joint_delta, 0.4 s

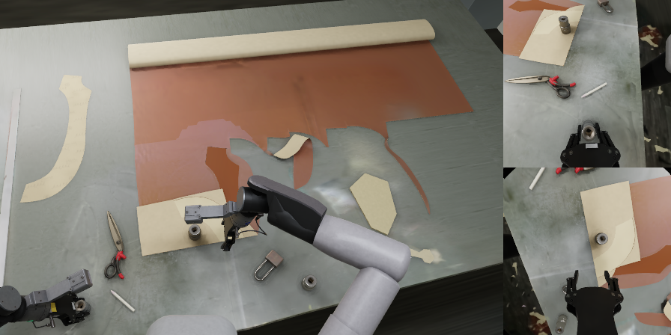R joints 114 37 -112 -100 55 53 52, 409 -71 112, 5 21 -98, 100 -7 3, 65. L joints -85 115 100 -127 -30 24 -62, 243 324 28, 16 -40 -90, -93 -38 0, 35. Camera -4 -6 1191, 51 -13 -85, -7 -99 10

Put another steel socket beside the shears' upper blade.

R543848482292434506513501 L536509420489471515473487
